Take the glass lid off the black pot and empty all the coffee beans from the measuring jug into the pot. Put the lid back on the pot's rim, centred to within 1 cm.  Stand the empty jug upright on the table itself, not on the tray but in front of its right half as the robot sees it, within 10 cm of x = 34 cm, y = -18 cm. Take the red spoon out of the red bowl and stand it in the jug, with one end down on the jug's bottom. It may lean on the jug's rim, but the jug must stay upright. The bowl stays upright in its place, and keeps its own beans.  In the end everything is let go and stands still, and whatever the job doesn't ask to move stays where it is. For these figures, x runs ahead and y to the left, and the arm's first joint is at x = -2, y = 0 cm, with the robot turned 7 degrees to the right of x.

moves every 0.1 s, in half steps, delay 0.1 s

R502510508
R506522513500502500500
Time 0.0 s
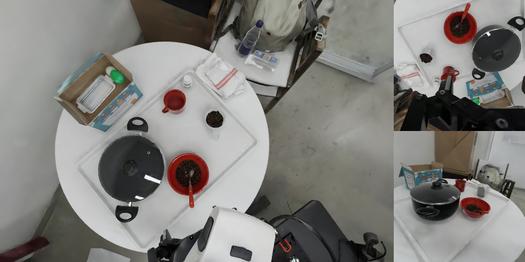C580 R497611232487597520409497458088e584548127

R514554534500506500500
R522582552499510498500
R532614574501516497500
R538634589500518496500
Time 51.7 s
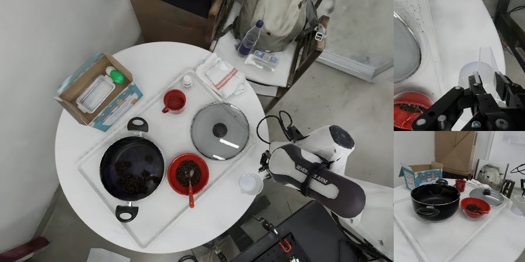C580 R560722253471592475563499422025e582566201

R498556532e522550543
R500536531e521536530
R502526527
R505518523
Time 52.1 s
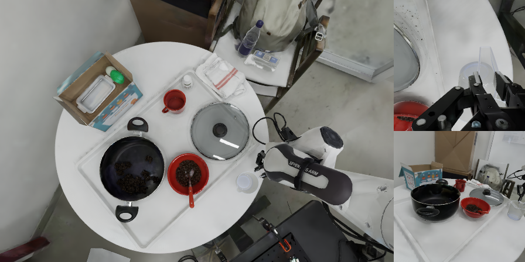C580 R559729254470592475564500423025e584571206

R507512519
R506510517
R506510517
R506510517
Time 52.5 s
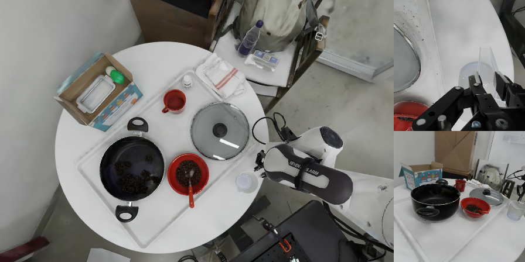C580 R558729254470592475564500423025e585572207

R507510519
R509510518
R506512517
R503510512
R500508507
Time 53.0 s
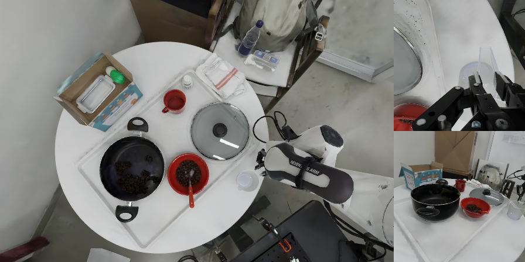C580 R559730256470592475564500423025e585573207

R498504504
hold
hold
hold
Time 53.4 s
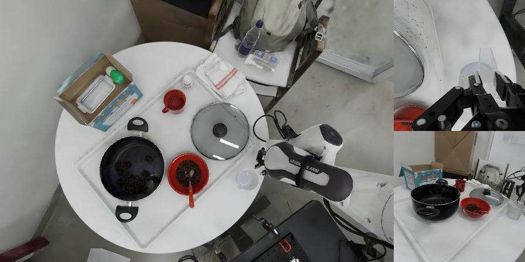C580 R559731256470592475563500422025e586574208

hold
hold
R501500497498500501518
R501500497498500501518
R501500497498500501518
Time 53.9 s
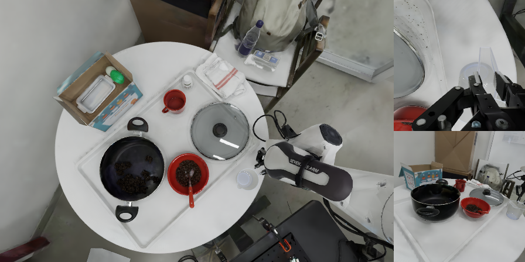C580 R559731257470592475563500422029e586574208

R501500497500500500511
hold
hold
hold
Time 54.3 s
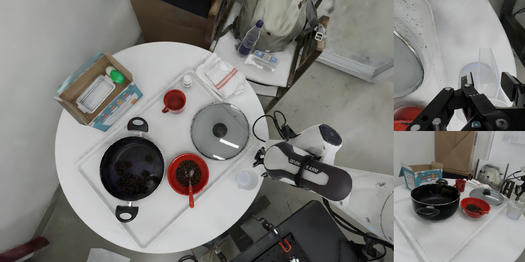C580 R559731256470592475563500422043e586574208

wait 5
R505486504500500500505
R509474506500500500505
R517442516500502500521
R524410520500504500518
R500394531500528496524
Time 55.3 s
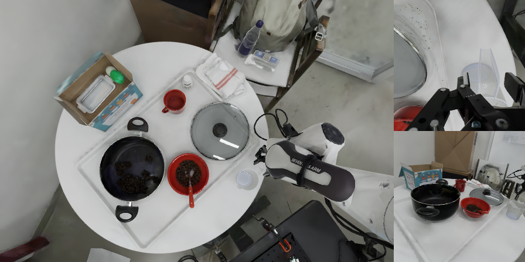C580 R560728258470592476563500422056e586572206

R474390537501550490515
R439404538502568487512
R417422530502578485506
R408446530506582482509
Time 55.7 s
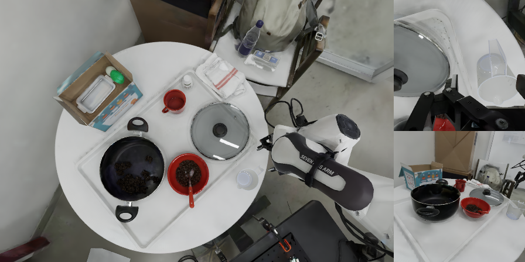C580 R558714267470594485542499409080e582565200

R409462532507584481505
R415480538507586481505
R424492544506588482500
R429506553506590482500
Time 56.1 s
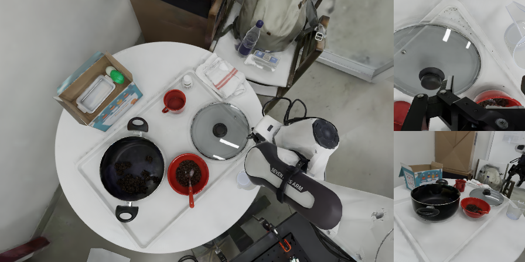C580 R543709274475597500501500400087e572561196

R432518561507588481500
R430532569508586479500
R427544580508586479500
R433548579507578481500
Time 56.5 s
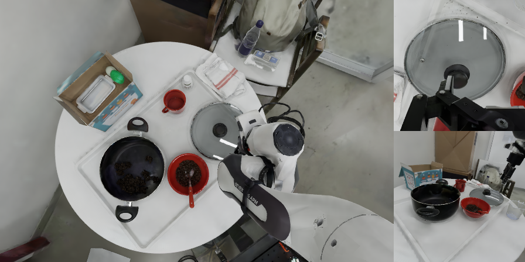C580 R532709281487599511457505410088e559563197

R441548580508570483500
R462540568508552486500
R478532556506538487500
R494522539503522489500
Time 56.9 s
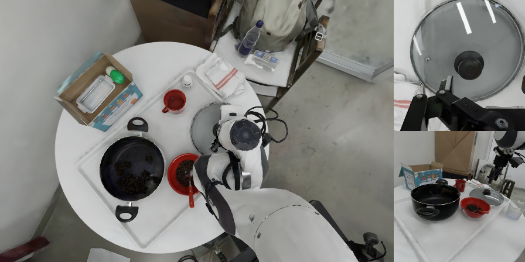C580 R522715289498599517430511429088e543570199

R504514526500512493500
R508508516499506494500e493512507
R508504509498504497500
R506504506
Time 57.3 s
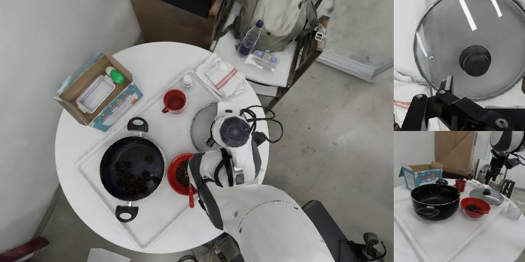C580 R521716292502598519426514435088e538574200

R505504504
R502504503
R502504503
R501504502
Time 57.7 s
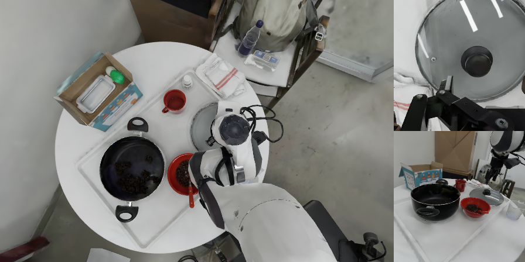C580 R522716293502598518425513435088e538574201

hold
hold
hold
hold
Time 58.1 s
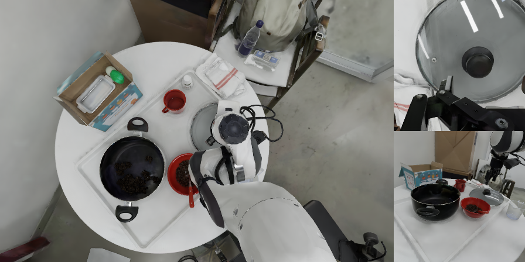C580 R522717293503598517425514435088e538575201

hold
R501508502500500500493
R499516503500500500493
R501542509499500498481
R501566513500500500486
R499578517500500500488
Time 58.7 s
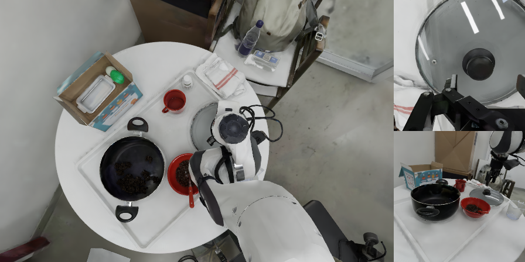C580 R523719293504599517425514435073e538576202

R498580520
R495564522
R492550521505500504500
R490528518505500504500
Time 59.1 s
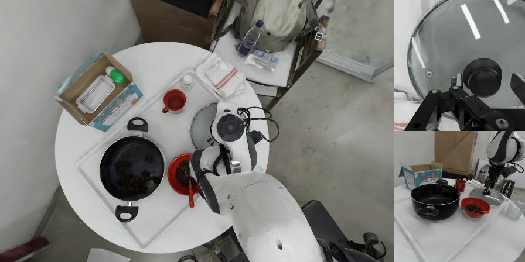C580 R524730294505599515425514435066e536583207

R489514513505500504500
R490504511505500504500
R491500508505500504500
R491500505505500504500
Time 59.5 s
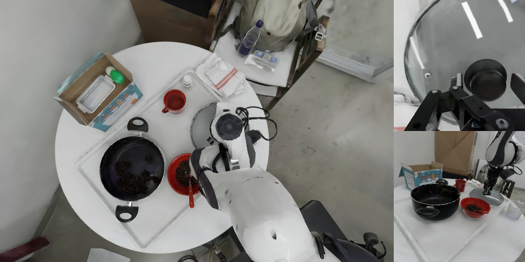C580 R524733295505599515425514435066e536586209

R491502505505500504500
R492502502
R496502500
hold
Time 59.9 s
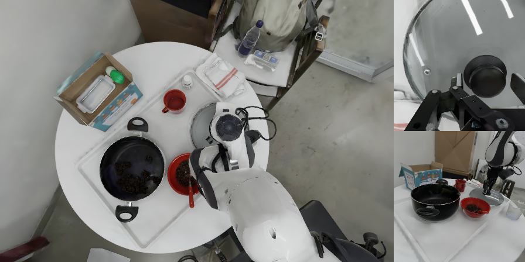C580 R523733296504599517425514436066e536586209

hold
hold
hold
hold
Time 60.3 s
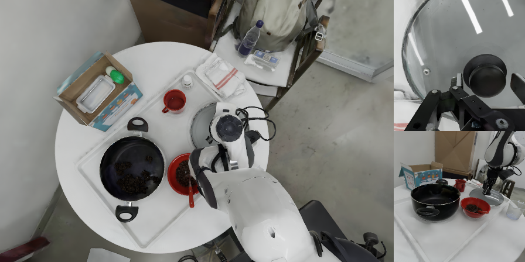C580 R522733297503598517425514436066e536587209

hold
hold
hold
hold
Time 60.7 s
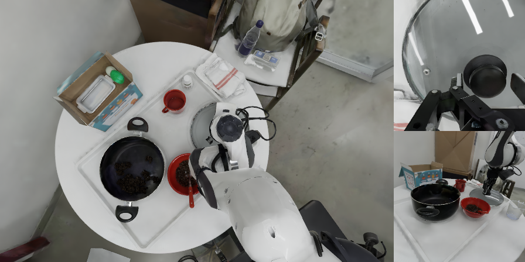C580 R523733296503598517425514435066e536587209

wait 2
R502498499500500500460
R502498499500500500460
R502498499500500500460
R500498500500500500460
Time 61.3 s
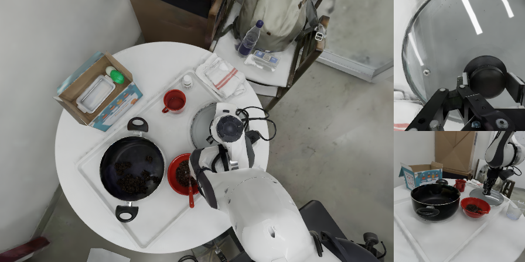C580 R523733296504598517425514435049e536587209

R500498500500500500460
R500498500500500500460
R500498500500500500460
hold
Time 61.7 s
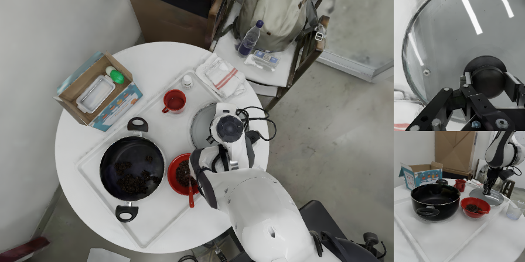C580 R523733296504598517425514435045e536586209

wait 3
R502480496
R504464495
R504426495
R502390499
R501344502497500499490
R501314497496500500490
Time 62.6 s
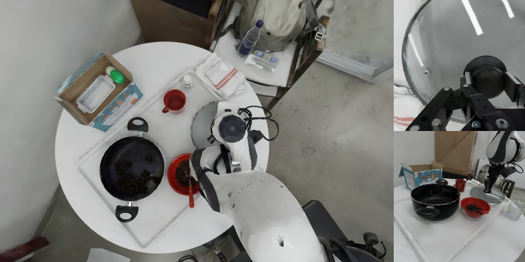C580 R523726296503598518425514436045e537582206

R468320478492498502490
R436338457491498505490
R390398436492500502490
R358448425494502501490
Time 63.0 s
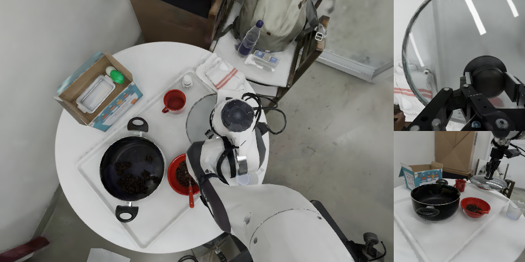C580 R517703295499599515425509434045e541569197

R340484420494504499490
R337500422494504499490
R339502425496506498490
R341498436496506498490
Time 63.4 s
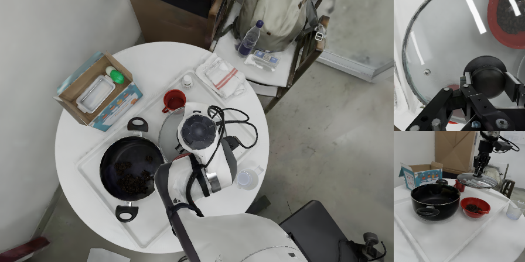C580 R493700281495599511426504433045e536566189

R341496443496506498490e449524486
R337496448496506498490e447530490
R334498452499506498490
R334500452499506498490
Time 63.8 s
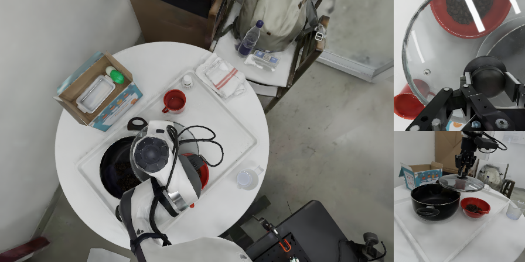C580 R468700267493599508426500433045e529568185

R344502455500506496490
R354504461500506496490
R392512481501506494490
R425522499502506496490
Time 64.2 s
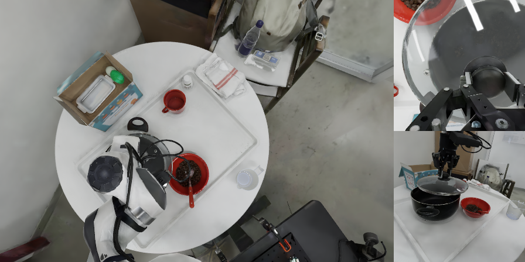C580 R446700257491599506426497433045e522572183

R464518515503506493490
R486510520503506493490
R494500520503506493490
R494494520504506495490
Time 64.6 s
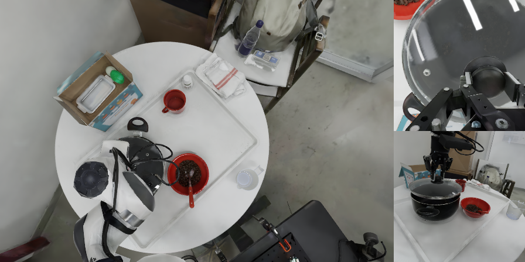C580 R440703255492599506426498433045e519575183

R494490520504506495490
R494492520504506495490
R493492519504506495490
R493492519504506495490
R493494516502504496490
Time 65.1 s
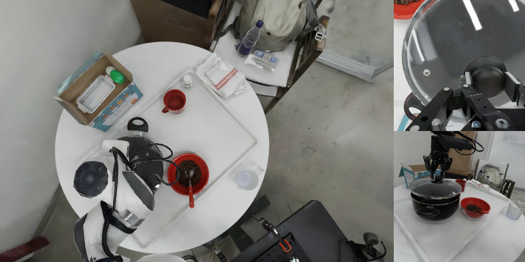C580 R440703256492599506426498433045e518576183

R495498510
R497502507
hold
hold
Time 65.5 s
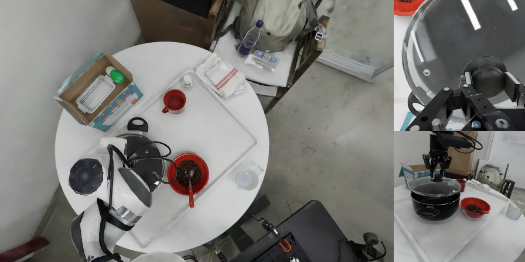C580 R440702258493599507424500434045e518576183

hold
R501498497
R501496497
R501496497
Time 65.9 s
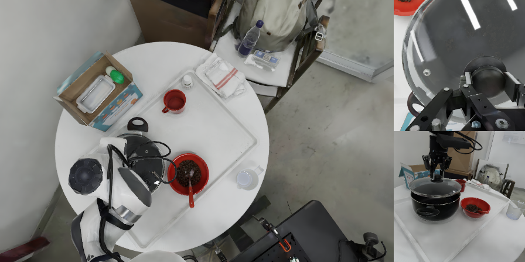C580 R439703258493600507425500434045e517577183

R501496497
R501496497
R502498499
R502510499
R500522500502500499490
R499538498
R497552499
R497552502
R494544506
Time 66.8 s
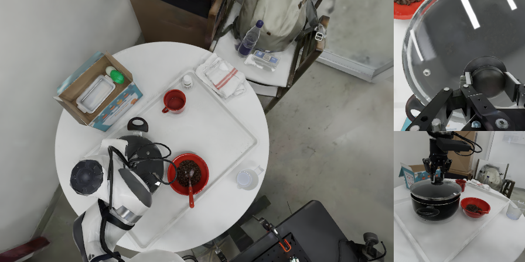C580 R440707256495600507425501434045e516578184

R491532508
R489522509503500505490
R491512508503500505490
R491508505
